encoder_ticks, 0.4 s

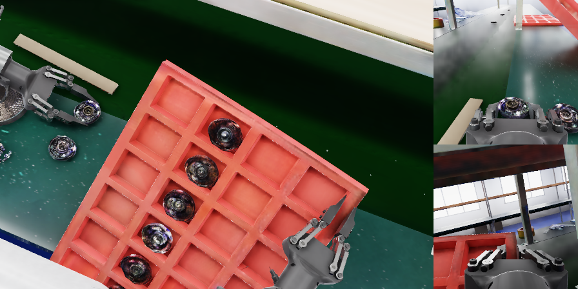R joints 72 -76 -155 120 17 21 22, 382 -284 202, 98 -21 -4, -22 -95 -20, 19. L joints 31 -48 14 -44 -29 -30 76, 449 227 13, 7 -90 -42, -100 -8 0, 52. Camera 38 -222 984, 41 17 -90, 39 -92 0
2862,1182,284,3416,2243,2288,2302,19,2401,1503,2208,1544,1715,1710,2916,52

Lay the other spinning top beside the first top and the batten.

2862,1182,284,3416,2243,2288,2302,0,2382,1505,2254,1568,1683,1688,2913,11
